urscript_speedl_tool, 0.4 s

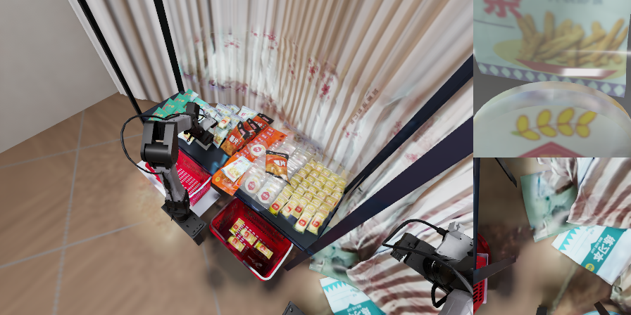R 451 561 89, 29 89 35, 75 1 -66, 94. L -157 791 701, 27 87 40, 72 9 -69, 73. Camera 867, 0 81 59, 100 0 0

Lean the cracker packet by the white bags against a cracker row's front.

speedl(in_tool([0.000, 0.000, 0.000, 0.00, 0.00, 0.00]), a=5) # right
rq_move(0) # right
speedl(in_tool([0.004, 0.006, -0.004, 0.00, 0.00, -0.01]), a=5) # left
rq_move(66) # left
